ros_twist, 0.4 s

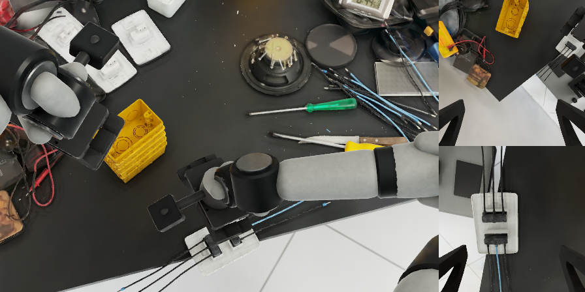R 333 -10 127, -1 18 -98, 97 23 3, 89. L 387 149 421, 24 -3 -97, -66 -74 -14, 89. Camera 9 52 1136, 40 -10 -91, -24 -97 0

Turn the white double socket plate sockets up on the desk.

right_twist: {linear: {x: -0.054, y: -0.065, z: -0.041}, angular: {x: -0.31, y: 0.02, z: 0.04}}
right_gripper: {position: 0.090}
left_twist: {linear: {x: 0.000, y: 0.000, z: 0.000}, angular: {x: 0.00, y: 0.00, z: 0.00}}
left_gripper: {position: 0.089}
